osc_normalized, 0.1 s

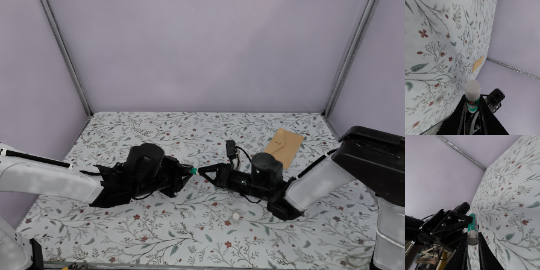R 264 5 134, 41 91 -10, 42 -29 -86, 18. L 271 50 130, 63 -63 -45, 50 -12 86, 18. Camera -175 -7 646, 76 2 -65, 2 -100 -2

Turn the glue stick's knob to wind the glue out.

[-0.001, -0.002, 0.002, 0.126, 0.296, -0.040, 0.75, 0.002, 0.002, 0.002, 0.000, 0.000, 0.000, 1.00]
